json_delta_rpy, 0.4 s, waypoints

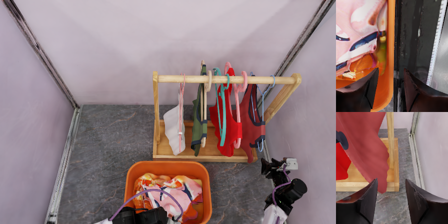R 329 -475 208, 99 1 -14, 0 -100 -3, 45. L 62 53 196, 3 -43 -90, -100 2 -5, 41. Camera -4 6 1178, 52 -1 -85, 0 -100 1

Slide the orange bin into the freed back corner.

{"right": {"grip": 0.53}, "left": {"position": {"x": 3.7, "y": -27.2, "z": -30.4}, "rotation": {"roll": -2.1, "pitch": -0.6, "yaw": 0.8}, "grip": 0.47}}
